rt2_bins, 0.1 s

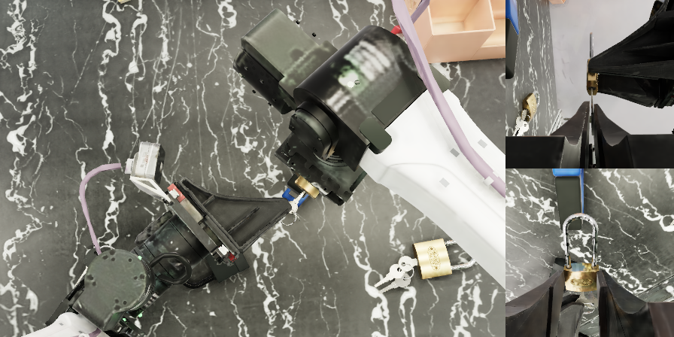R 295 -80 150, 15 -17 -97, -71 -70 2, 29. L 267 -29 138, 60 -80 1, -1 0 100, 1. Camera 160 10 750, 24 -3 -97, -10 -100 1

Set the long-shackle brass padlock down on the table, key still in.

0 128 129 128 129 127 128 255 128 128 127 129 127 127 255
